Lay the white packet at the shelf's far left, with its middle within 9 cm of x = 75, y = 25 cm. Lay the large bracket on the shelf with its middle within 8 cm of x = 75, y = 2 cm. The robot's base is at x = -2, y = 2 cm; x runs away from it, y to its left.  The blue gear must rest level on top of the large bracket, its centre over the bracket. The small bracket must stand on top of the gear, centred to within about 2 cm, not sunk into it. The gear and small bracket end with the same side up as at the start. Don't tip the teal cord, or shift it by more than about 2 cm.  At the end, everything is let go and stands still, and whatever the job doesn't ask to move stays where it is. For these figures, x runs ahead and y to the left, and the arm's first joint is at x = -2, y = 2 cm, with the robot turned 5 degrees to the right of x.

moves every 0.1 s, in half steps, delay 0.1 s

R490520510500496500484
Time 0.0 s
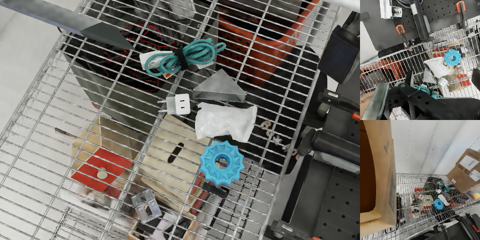C568 R550616315512599501434508425089e650527263

R482540522498494501484
R472564536500488503487
R467580545500484503500
R467586551500482503500
R468586552500480503500
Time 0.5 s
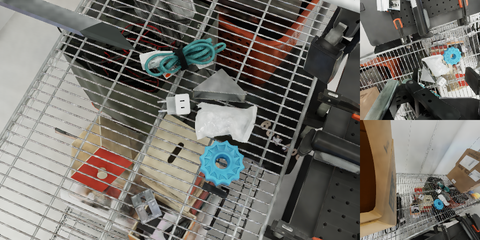C568 R546624318510599501437507422073e645526266

R466586553500480503500
R466584553500478503500
R474564544500482503500
R474564544500482503500
R471566547500480503500
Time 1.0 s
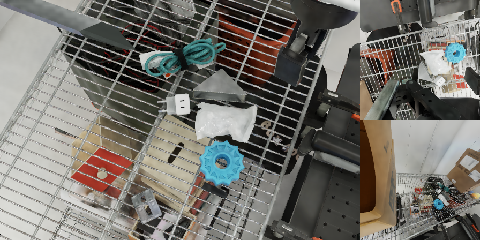C568 R541639325509600500446505416073e634525274

R466572553501476504500
R473558546501482502500
R470562548501480502500
R465564552500478503500
R462572557501476504500
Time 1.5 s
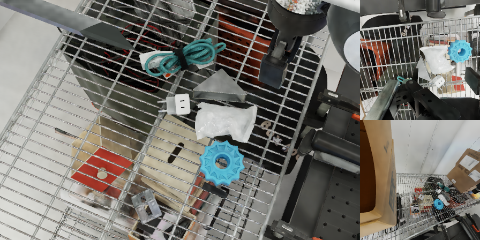C568 R536651331507600501456504410073e624526280

R468558549500482503500
R467564551500480503500
R464566550498480504500
R459574554499476506500
R467560545498482504500
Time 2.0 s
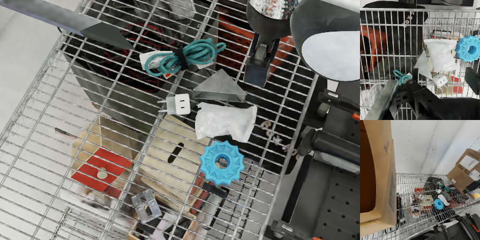C568 R531663338505600501467503406073e613530287

R466566543498482504500
R463570543497482505500
R460580546498480507500
R468566539498484507500
R471572537497486505500
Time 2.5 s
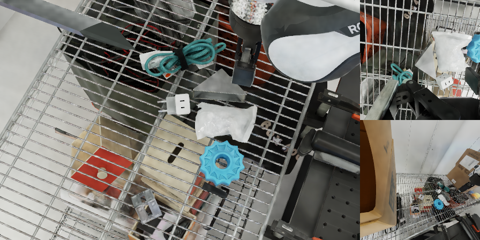C568 R527675345503600501478502402073e603535294

R470572533497486505500
R468572531497486505500
R469568528498486507500
R473560524499490506500
R475550520498492504500
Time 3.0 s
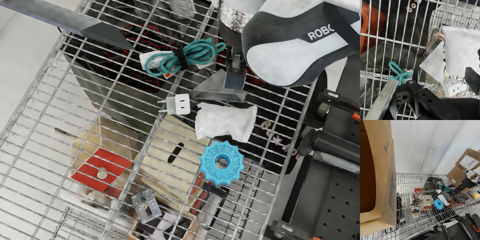C568 R524688349502600501486501401073e594543301

R480540516498494504500
R481532515498494504500
R483524514499496506500
R485522513499496506500
R486520511
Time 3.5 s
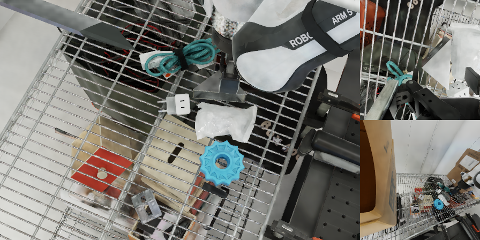C568 R522696351502600500489501401073e590547305

R486518511
R488518510
R488512510
R489508509
R491502508
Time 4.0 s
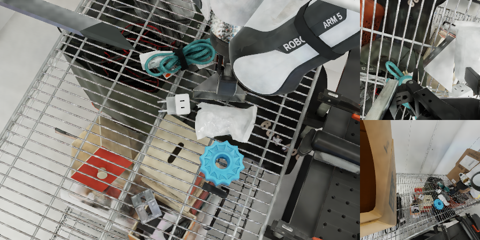C568 R521699352502600500490501401073e588550306

R492500506
R492498506
R495500507
R497500505
hold
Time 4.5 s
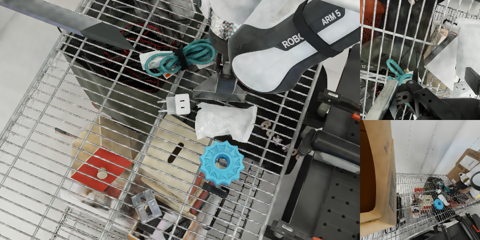C568 R520699353500600500490500400073e588550307

hold
hold
hold
hold
hold
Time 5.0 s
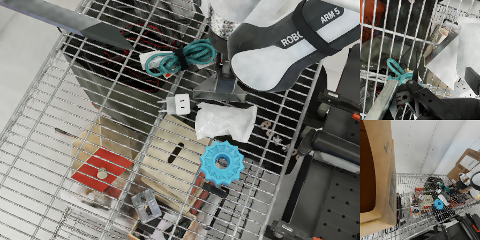C568 R520699353500600500491500400073e588550308

hold
R499512498
R496522498
R496532498
R494536499
R494534499
R494528499
R496518501
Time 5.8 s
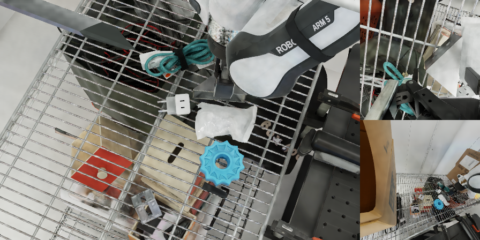C568 R520704352500600500491500400073e586553309

R497516500
R499514498
R500516497
R500516497
R500512497
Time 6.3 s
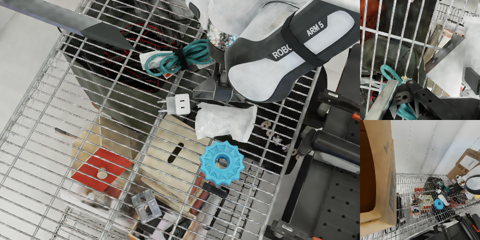C568 R520707352499600500491500400073e585555310

R499506498
hold
hold
hold
hold
R499500498500500500460
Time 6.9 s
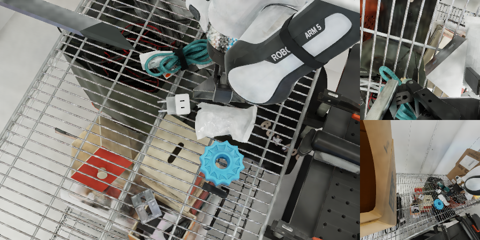C568 R520708352499600500491500400073e584556311

R500500500500500500460
R500500500500500500460
R500500500500500500460
R502502499499500498460
R502502499499500498460
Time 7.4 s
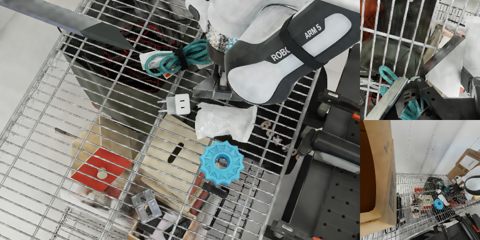C568 R520708352499600500491500400054e584556311

R502500499499500498460
hold
hold
hold
hold
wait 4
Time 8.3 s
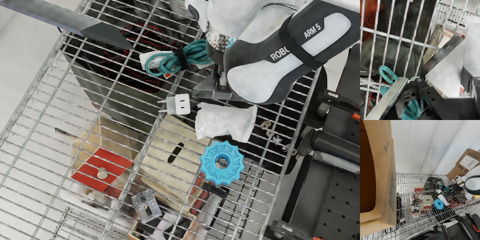C568 R520708352500600500491499400054e584556311

hold
R506478498
R511456494
R508414494
R502374493
R476378489
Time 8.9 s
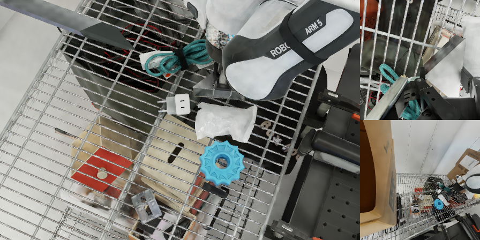C568 R519705352501600499491499400054e585554310

R454398481
R436430475
R420462475
R410482478
R404492483
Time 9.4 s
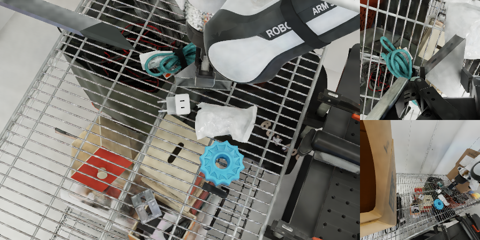C568 R509690349500600498492498400054e588549305

R427500493
R424504495
R419504496
R405502495
R423500498
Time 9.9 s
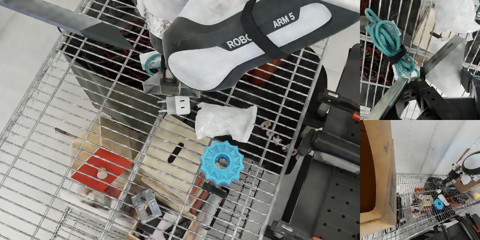C568 R495689345500600498492498400054e582554304

R419500496
R415502497
R404500496
R421500498
R418512498
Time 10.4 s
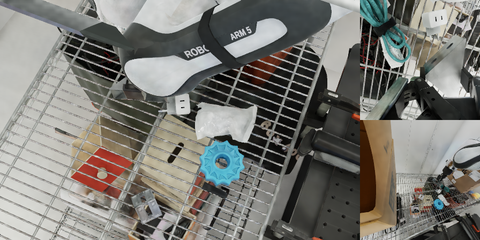C568 R481689342500600497492497400054e575561303

R417522496
R408530495
R425524500506502501490
R440538503506502501490
R457546507506502501490
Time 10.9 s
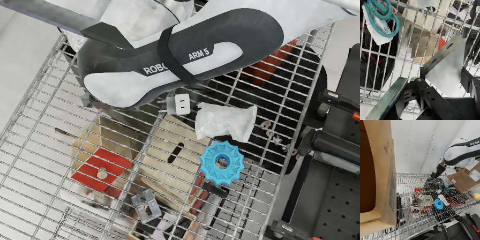C568 R468693339500600497492497400054e569572303

R465548508
R469546510
R474532509
R479524509
R484518508
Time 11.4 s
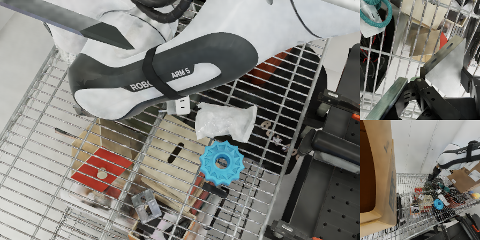C568 R464701339500600497492497400054e565581303

R488516507
R489514506
R492512506
R491512508506502501490
R491514508506502501490
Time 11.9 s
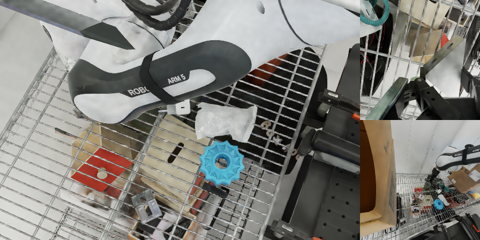C568 R463705339500600497492497400054e564584304

R491510508506502501490
R489506506506502501490
R489500506507502502490
R489496506507502502490
R491496508507502502490
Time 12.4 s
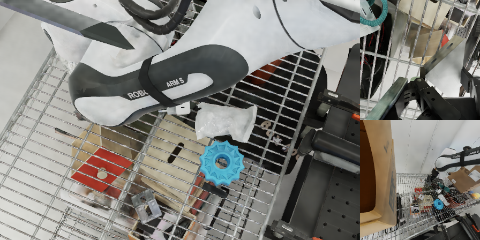C568 R463707339501600497492497400054e563586304

R491496508507502502519
R492496506504502502519
R495498507504502502519
R497500505503502500511
R501502504
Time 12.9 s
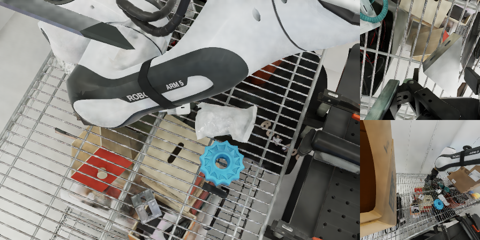C568 R462706339500600499491499400072e563586303

hold
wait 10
R499478498
R499456498
R521432485498496501500
R546412470500494500500
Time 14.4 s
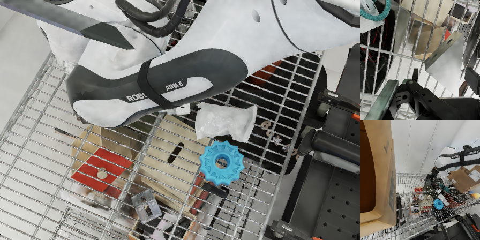C568 R461705340500600500490500400073e563585303

R576430451500480500500
R597452436502466499500
R596474440500466497500
R600486439500460497500
R600490442500454500500
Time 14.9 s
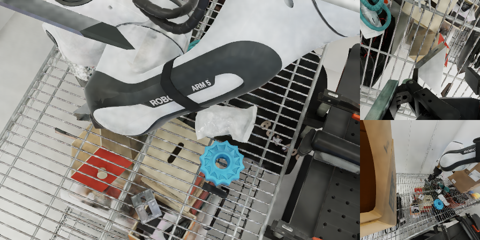C568 R468697334499600502502502400073e568571301

R600490442501446502500
R601488443501444502500
R599486445501442502516
R596482447501442502516
R595482448501442502514
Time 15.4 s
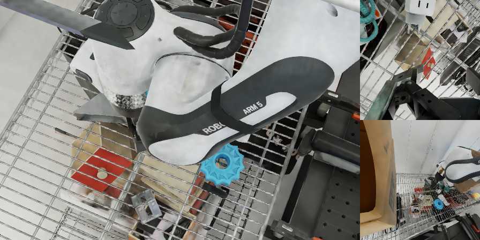C568 R481699325497600504531505405080e573562299

R592482448501442502500
R592484448501442502500
R590484449503442503500
R592486451503442503500
R593486450504442502500
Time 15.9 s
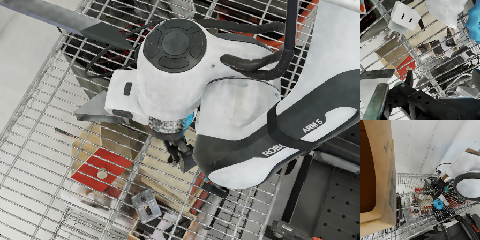C568 R494700317495600505561507421089e579554299

R593490450504444502500
R587490452503450503500
R577490458501458502500
R557486474501470502500
R547486482501478502500
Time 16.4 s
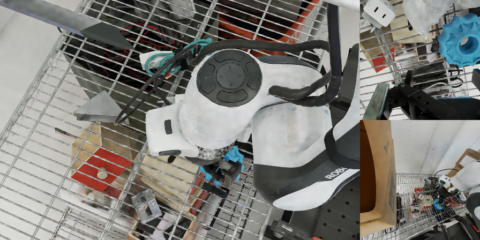C568 R506702308492600505580509441089e583549298

R541486484501482502500
R540488485501484502500
R537488488501486502500
R534488491501486502500
R531488493501488502500
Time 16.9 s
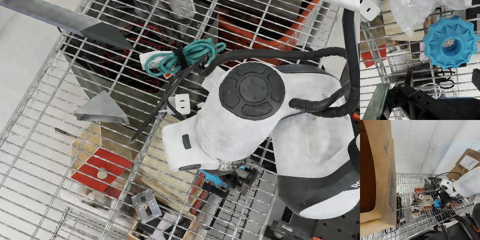C568 R512703304492600504585510448089e585548297

R529488494501488502500
R529488494501488502500
R526488497503490500500
R521486501503492500500
R517484502503492500500
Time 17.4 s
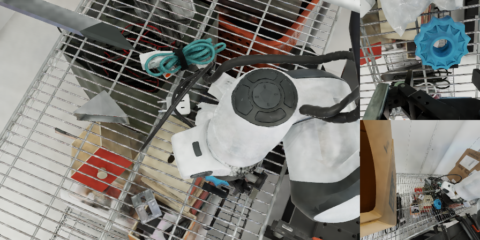C568 R515704303491600504587510451089e585547297

R513482503501494502500
R511482501501494502500
R511484501501494502500
R510486502
R508490504
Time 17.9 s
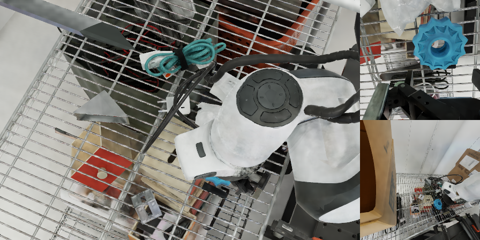C568 R516703303491599504587510453089e586546296

R505494503
hold
hold
hold
R497504500
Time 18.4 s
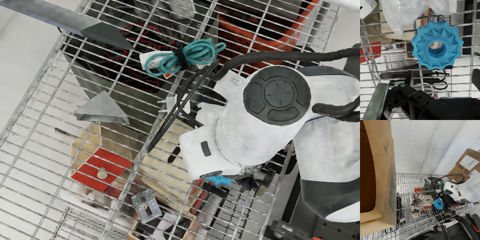C568 R517701303491599505588511454089e588545296

R496504498
R497504497
R497504497
R497504497
R497504497
R497504497
R492518499497502497500
R488532502496502493500
R484548508496502493500
R482558512496502493500
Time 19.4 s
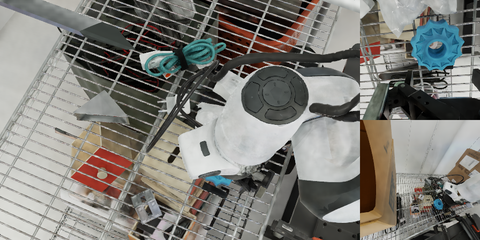C568 R516703303491600504588510453089e587546297

R485550513499502493500
R492540522
R500528528
R507520533
R508516532
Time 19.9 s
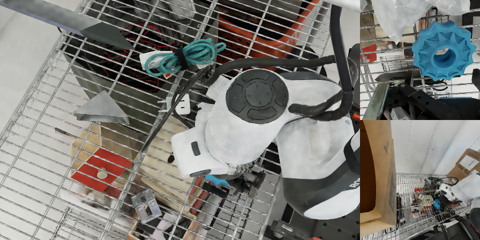C568 R515710304493600502587507451089e582552300

R507512531
R506510526
R506508526
R507506525
R506506523
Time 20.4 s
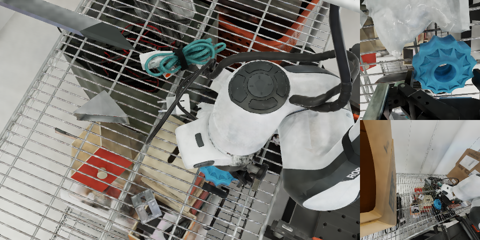C568 R517712308494600502587506451089e582552302

R504504517
R503504513
R502504509
R501504507
R501504507
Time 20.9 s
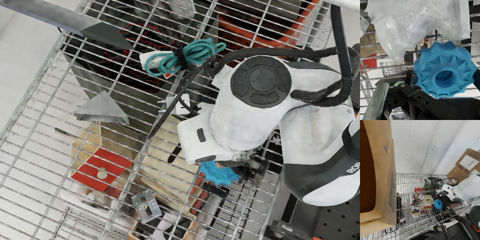C568 R518712310494600502587506451089e582553303

R501504507
R499502506
hold
hold
R496500498
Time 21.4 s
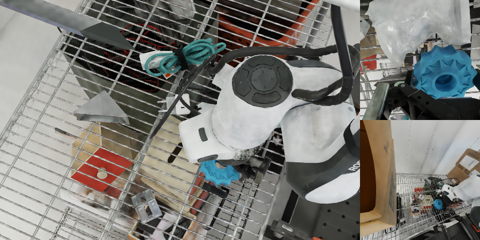C568 R519712311494600503588506452089e582553303

hold
hold
hold
hold
hold
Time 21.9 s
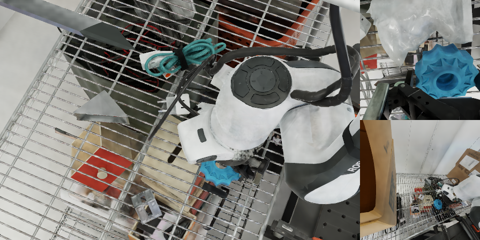C568 R518712311494600503588507453089e582553303

hold
hold
hold
R501500502500500500460
R501500502500500500460
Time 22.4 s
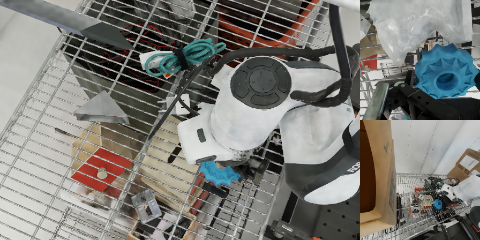C568 R518712311494600503587507452087e582553302

R500500500500500500460
R500500500500500500460
R500500500500500500460
R500500500500500500460
hold
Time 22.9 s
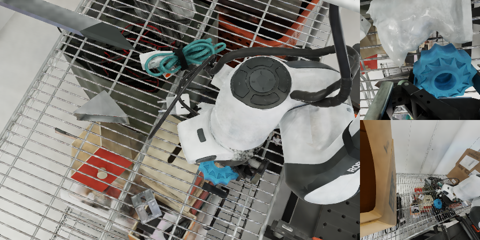C568 R518712311494600503587507452082e583552302

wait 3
R500476500
R500454500
R497412503500504500490
R494376505499508498490
R481368518500522497490
R469372528500534497490
R455408534499544496490
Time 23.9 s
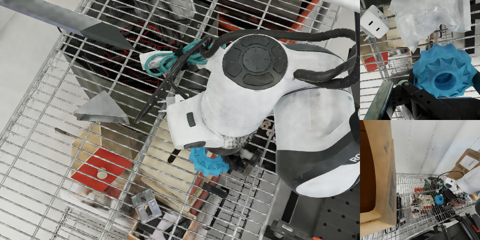C568 R513699312493600504584508446082e588547301

R441440533497550497490
R433470532496552495490
R428490528496554495490
R425502528496554495490
R422508528495556497490
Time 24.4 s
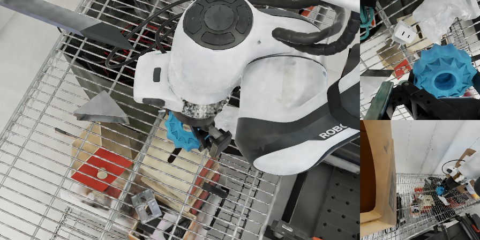C568 R501689320494600507563509423082e590545299

R420508529495556497490
R420506532495556497490
R419506533496554498490
R417504532496554498490
R414506531495554497490
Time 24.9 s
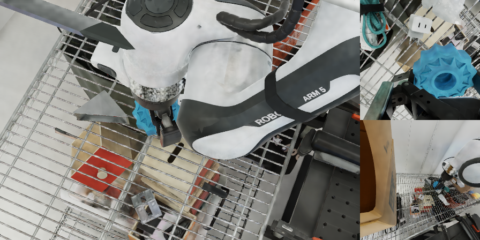C568 R488689327496600508533509406082e581552299

R413506533495556497490
R409506534495554497490
R407508535495552497490
R425508525495540497490
R434524520495530497490
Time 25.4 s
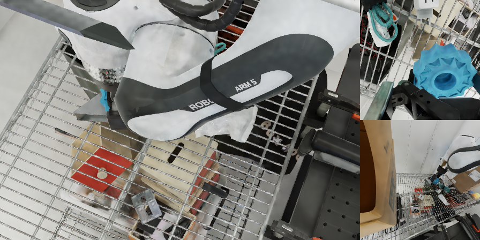C568 R473689334499600509501509400082e573562300

R445534514495524497490
R452538511495520497490
R458538509495516497490
R471526503495510497490
R480522498495506497490
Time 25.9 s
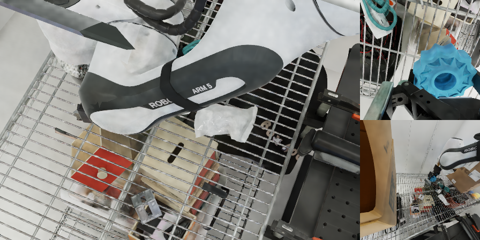C568 R464694338500600509487509401082e567573300

R489520496493504498490
R494518492493504498490
R498520491493502498490
R498516491495502497490
R498516491
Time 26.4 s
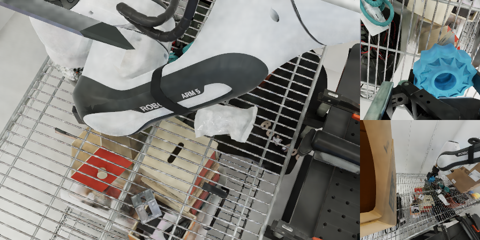C568 R463698339500600509486509401082e565578301

R498516491
R501512492
R501508492
R499502493
R499500493
